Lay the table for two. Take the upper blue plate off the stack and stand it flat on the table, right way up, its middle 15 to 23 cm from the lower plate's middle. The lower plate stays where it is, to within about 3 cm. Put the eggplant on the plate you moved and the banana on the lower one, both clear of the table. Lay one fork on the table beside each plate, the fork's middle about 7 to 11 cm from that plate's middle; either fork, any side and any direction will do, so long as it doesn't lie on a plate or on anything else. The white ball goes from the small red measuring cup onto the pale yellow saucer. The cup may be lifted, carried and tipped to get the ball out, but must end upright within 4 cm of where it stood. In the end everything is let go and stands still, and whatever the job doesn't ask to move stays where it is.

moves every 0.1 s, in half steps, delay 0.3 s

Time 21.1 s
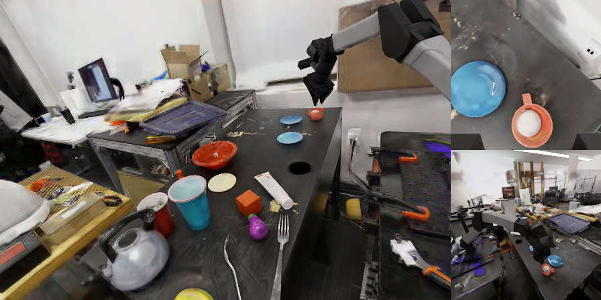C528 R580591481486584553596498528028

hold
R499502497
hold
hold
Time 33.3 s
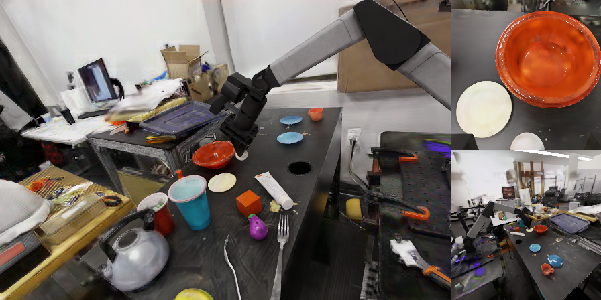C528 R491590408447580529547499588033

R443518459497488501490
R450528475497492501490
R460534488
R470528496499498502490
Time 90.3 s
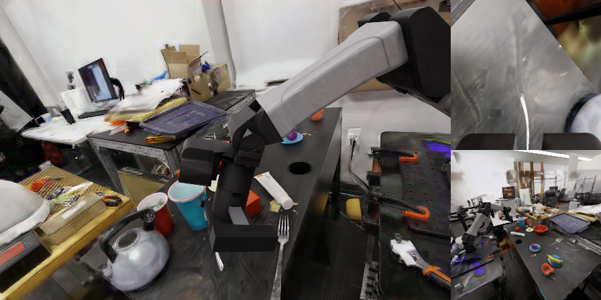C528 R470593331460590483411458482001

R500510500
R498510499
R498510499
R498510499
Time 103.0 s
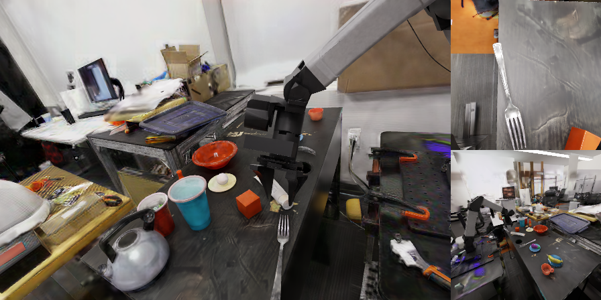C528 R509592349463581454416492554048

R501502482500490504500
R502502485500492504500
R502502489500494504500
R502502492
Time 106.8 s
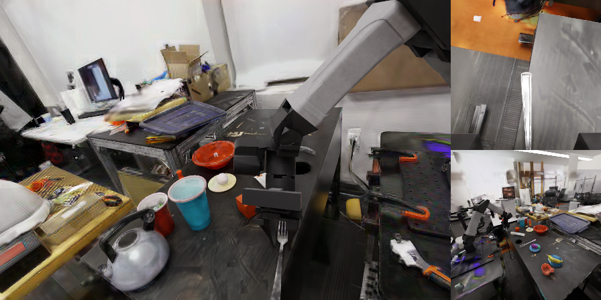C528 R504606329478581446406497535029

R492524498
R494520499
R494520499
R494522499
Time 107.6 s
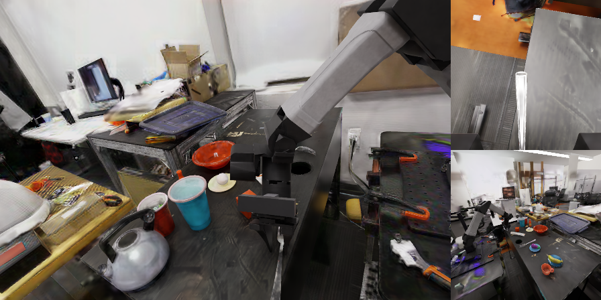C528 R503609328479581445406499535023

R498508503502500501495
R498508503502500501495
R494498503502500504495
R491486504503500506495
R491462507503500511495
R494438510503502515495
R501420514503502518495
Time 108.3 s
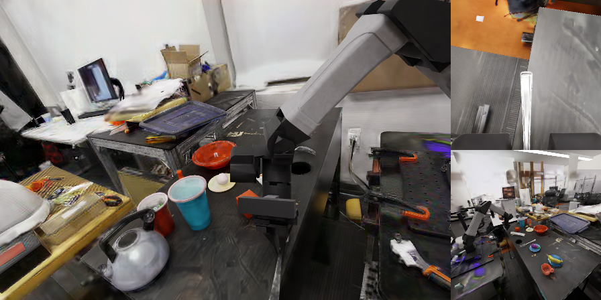C528 R503609328480581445406500535005

R506404517502504520495
R504406516502504520495
R503420515503504518495
R505446515503504511495
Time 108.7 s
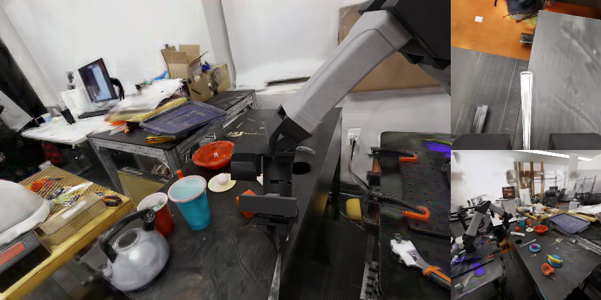C528 R503607328478580445406498535005

R510462515503504506495
R508468514501504505495
R508468514501504505495
R508468514501504505495
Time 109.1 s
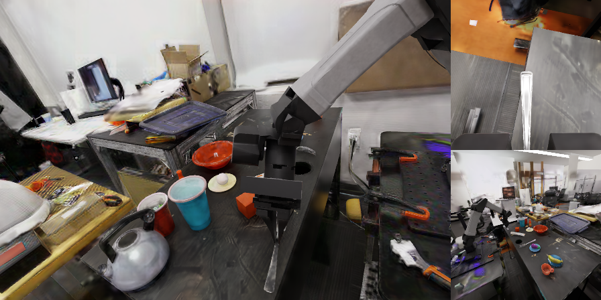C528 R503599328473579445406493535005

R508468514501504505495
R504468514503502506495
R499472509503502506495
R500482504
R503498502
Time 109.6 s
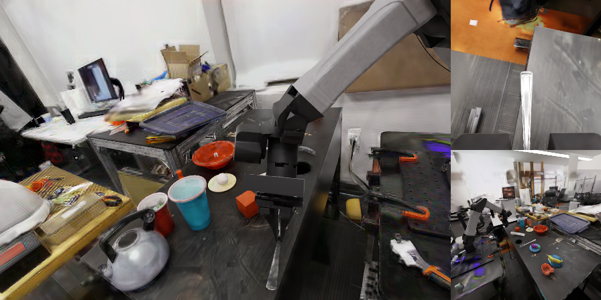C528 R504598329473579445407492535005

R506508501
R504508500
R503506499
R501504498
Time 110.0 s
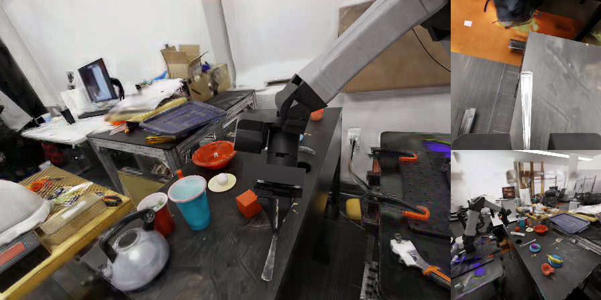C528 R503594330470579446407489536005

R501504498
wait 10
R500492500
R498480503499502502495
R504458516498508503495
R508436530499516506495
R520414565497528505495
R531402593496540502495
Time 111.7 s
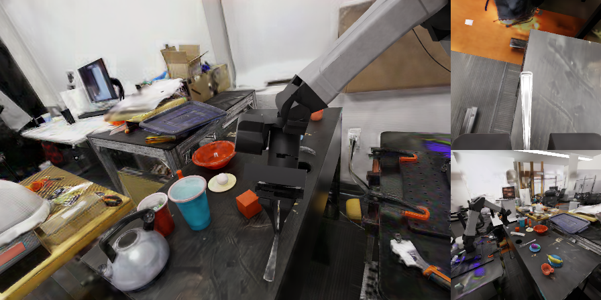C528 R504595330470579447407490536005

R535412599496544500495
R537430591495540497495
R538448573494536494495
R538458569494534494495
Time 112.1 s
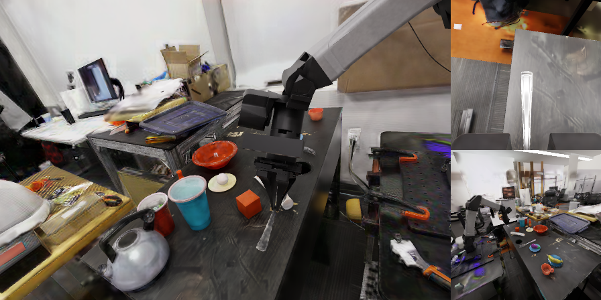C528 R505584340461578450413486547005

R535458574496534495495
R532456579497534498495
R530462583497534501495
R527464585498534503495
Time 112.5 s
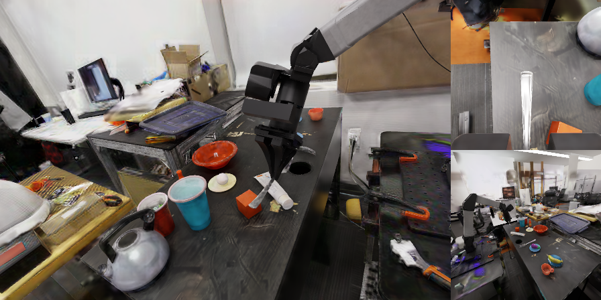C528 R509577353453577457423488562005

R524466586500534504495
R527472585498534503495
R528476586498534503495
R528478586498534503495
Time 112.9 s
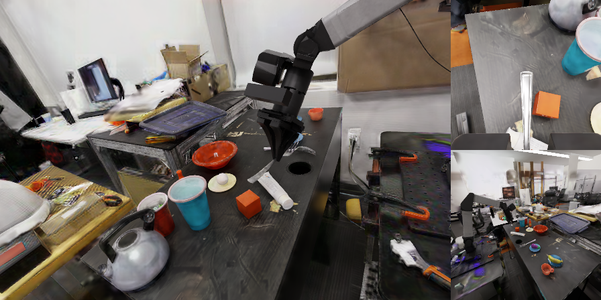C528 R513574367447577464434489574005

R527480588498534503495
R525480589500534504495
R522482589500532504495
R518482592500534504495
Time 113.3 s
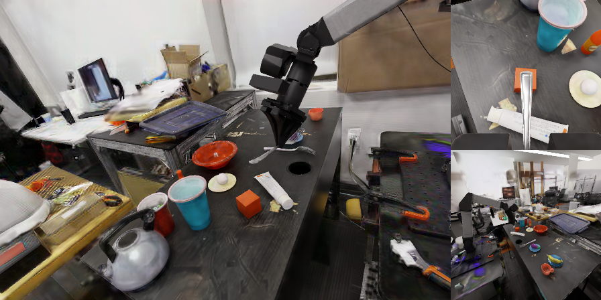C528 R518574381443577473447491584005

R516484595500534504495
R511486599501534505495
R510490601500534504495
R512494602501534503495
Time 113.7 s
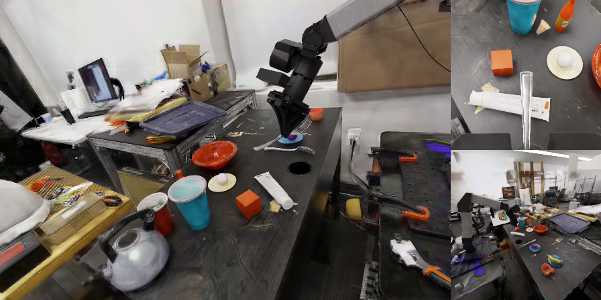C528 R525574393440577481462493592005

R512492602501534503495
R514490603501534503495
R515490604501536503495
R518492601499536502495
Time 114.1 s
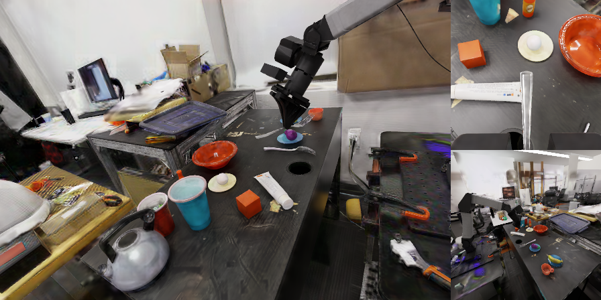C528 R529574407438578490477494597005

R518496601499536502495
R518498601499536502495
R519498599498536503495
R520504600500536504495
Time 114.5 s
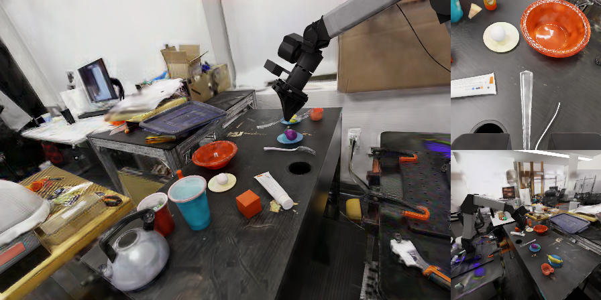C528 R533574421437578500493494600005

R519506602500536504495
R516510602502536504495
R513516605504536505495
R514520603506538506495
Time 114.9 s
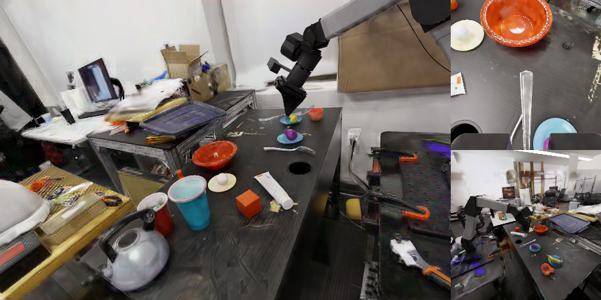C528 R537576435438578509510496599005

R514522603506538506495
R516530602504538505495
R519534602504538505495
R520538597502538504495
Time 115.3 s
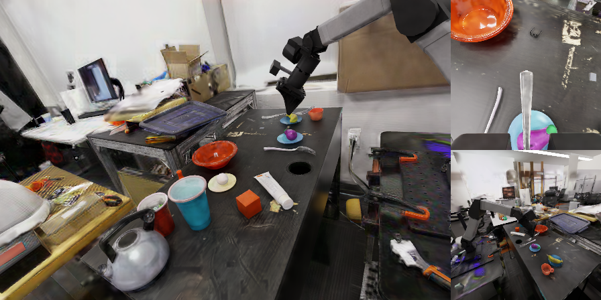C528 R541581447441579518525496597005

R519540590502536504495
R518542587502536504495
R513540577502530504495
R510538571502524504495
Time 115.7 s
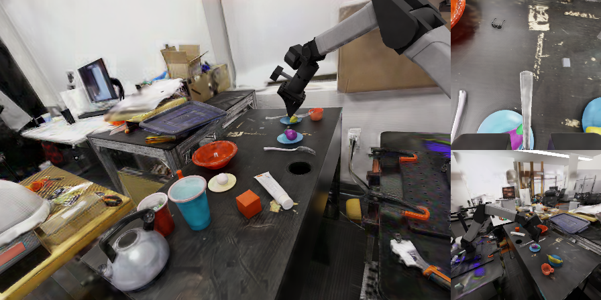C528 R545589459446580527541497591005

R502538557502516504495
R496536546502510504495
R493526535502508504495
R492522530502506504495
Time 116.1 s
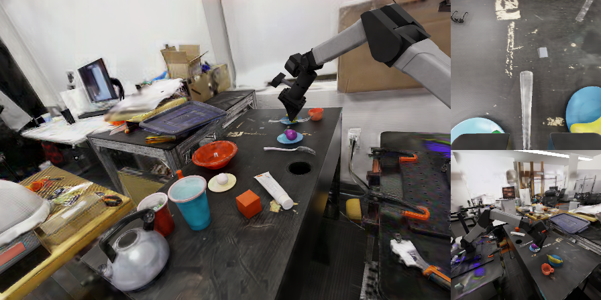C528 R547597467450581531551498586005

R494518526502506504495
R492516525502504504495
R493516524502504504495
R495516520502504504495
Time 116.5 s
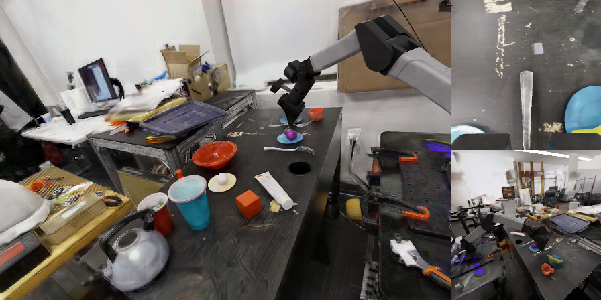C528 R547603470451581531553499585005

R496516519
R496512519502504504495
R496514519502504504495
R495514520502504504495
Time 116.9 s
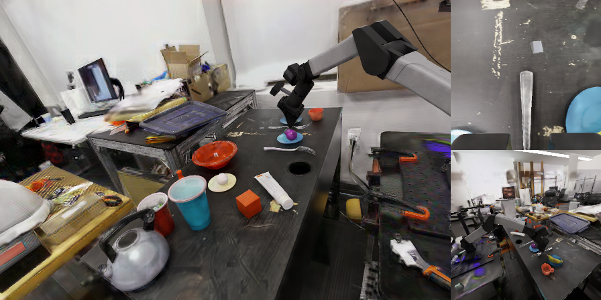C528 R546606470451582531553499585005

R495510520502504504495
R494502522504504505495
R495498520504504505495
R496498519504504505495
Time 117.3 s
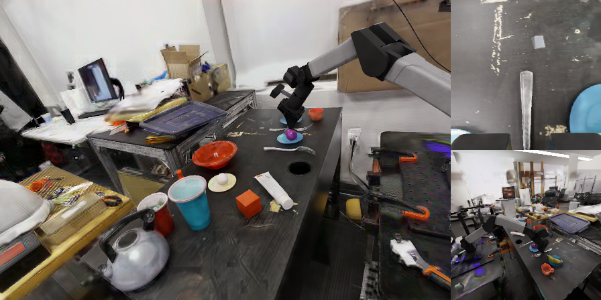C528 R547608470452582530553500585005

R496498519504504505495
R496498519504504505495
R496498519504504505495
R496498514
R499498509
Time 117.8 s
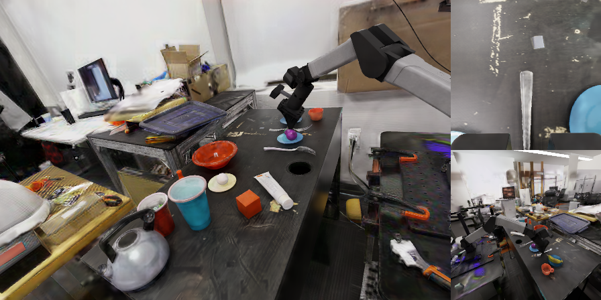C528 R546608471452582530553500585005

R500500504
hold
hold
hold
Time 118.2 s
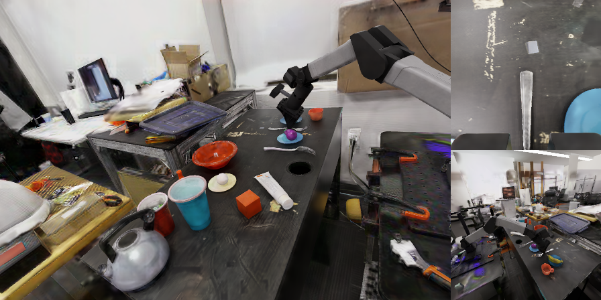C528 R546608473451581532554500584005

hold
R499500497498500499519
R499500497498500499519
R499500497498500499518
R501504494
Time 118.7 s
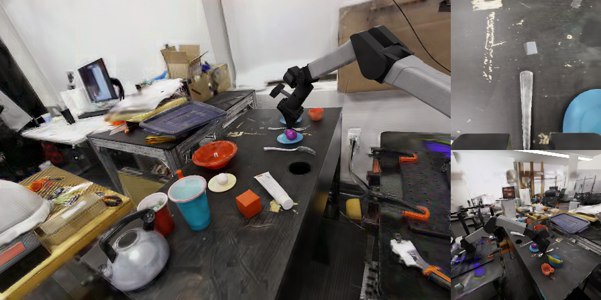C528 R546608473451581533554499584006

R502506492
R502506492
R502506492
R500494496498500499500
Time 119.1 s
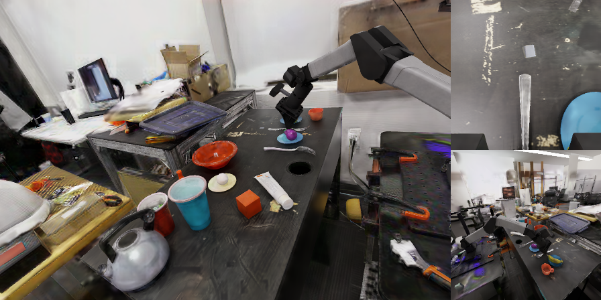C528 R546608474450580533555499584025

R501482498502500501500
R501456498506500501500
R503432499508500502500
R515396483510502503500
R526358467513502505500
R539340442511502504500
R527362465513502505500
R533380455510502503500
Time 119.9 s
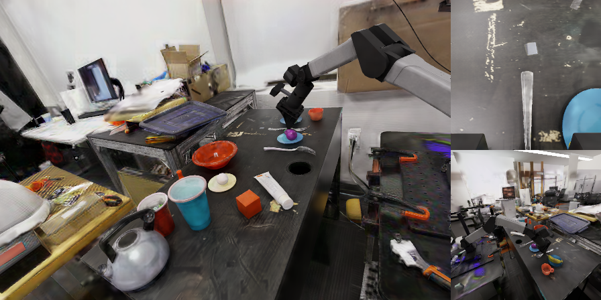C528 R547606471451581532555500584025

R531420455
R534448446
R526454464
R520456474
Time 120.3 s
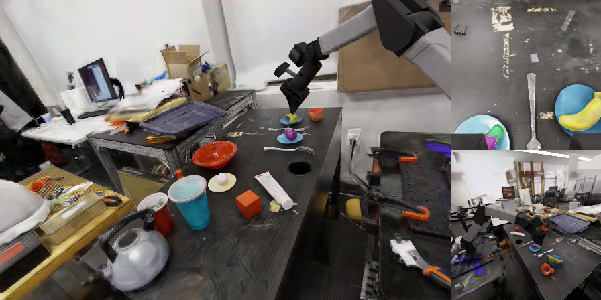C528 R551587464450579536555497583025

R515458483
R514462485
R513464486
R513466486
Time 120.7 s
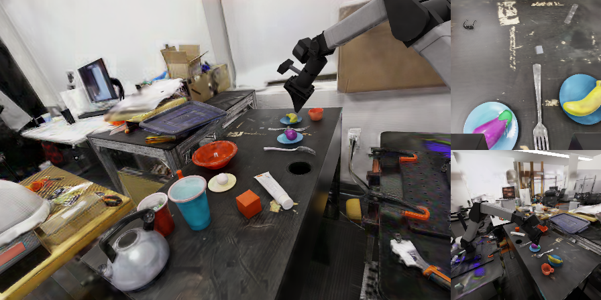C528 R553584460450580534555498583025

R513466486
R512466488
R510466492506502501500
R505474499506500501500
R503488499
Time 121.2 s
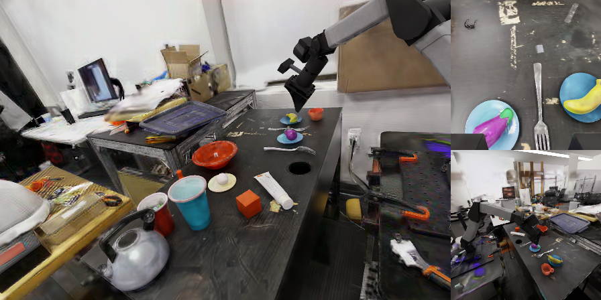C528 R554584459450580534555499583025

R500502504
R501508503
R501508503
R501508503
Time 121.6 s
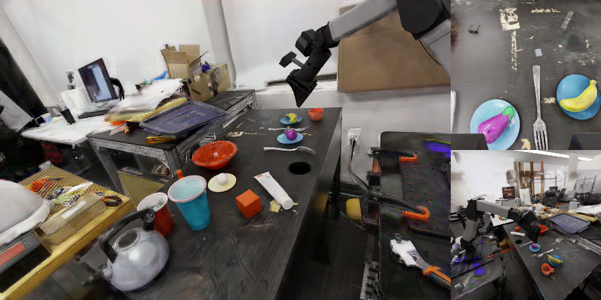C528 R554579458450578536556497583025

R500506504
R499502506
R499502506
R497502505
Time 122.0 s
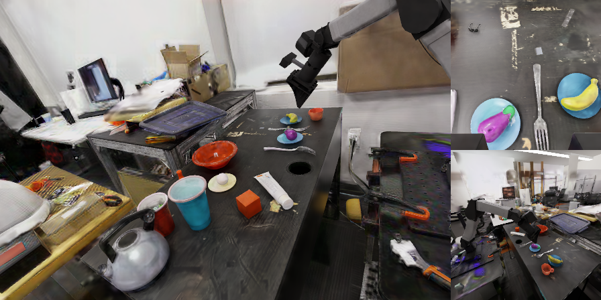C528 R555579458450579536556498583025

R498502503
R498504503
R499504502
R499504502
R500504500
R500504500
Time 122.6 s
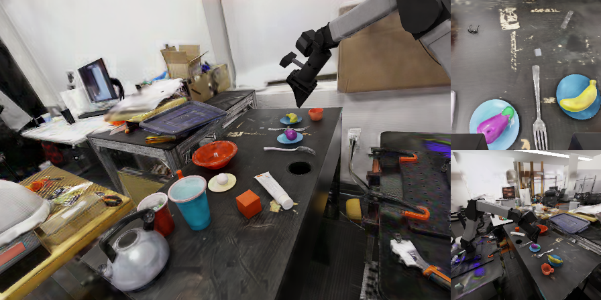C528 R555579458450578536556497583025

R500504500
R500504500
R500504500
R500504500
R500504500
R500504500
R500504500
R500504500
R500504500
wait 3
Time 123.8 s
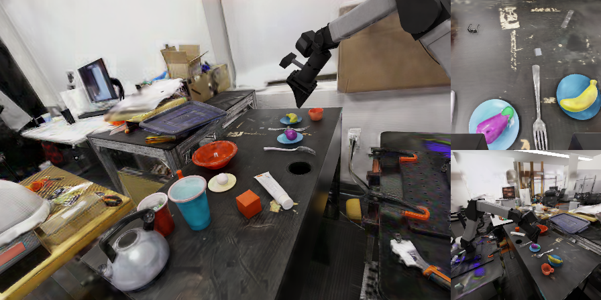C528 R555580458450578536556497583025

done
